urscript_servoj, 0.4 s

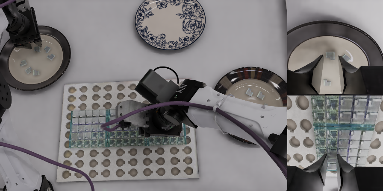R joints 54 110 73 -36 -14 -38, 211 21 45, -4 36 -93, 100 7 -1, 18. L joints 13 130 103 -39 -1 -1, 485 429 39, 37 10 -93, 26 -97 0, 28. Camera -2 5 854, 36 9 -93, 4 -100 -8
servoj([0.9408, 1.9277, 1.2818, -0.6310, -0.2365, -0.6586]) # right
rq_move(201) # right
servoj([0.2340, 2.2649, 1.7971, -0.6834, -0.0149, -0.0162]) # left
rq_move(173) # left

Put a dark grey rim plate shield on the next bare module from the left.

servoj([0.9442, 1.9405, 1.2676, -0.6106, -0.2268, -0.6448]) # right
rq_move(216) # right
servoj([0.2416, 2.2793, 1.7668, -0.6392, -0.0131, -0.0130]) # left
rq_move(169) # left
